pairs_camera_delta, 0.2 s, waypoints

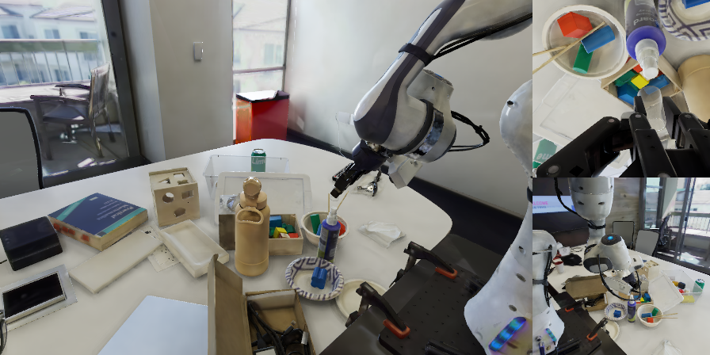R 186 36 801, -38 66 65, -62 34 -71, 22. Camera 630, 4 -89 -46

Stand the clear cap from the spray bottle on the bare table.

position x=+4 y=+4 z=-6 rotation rx=-1.0 ry=+0.0 rz=-0.5 grip=-22
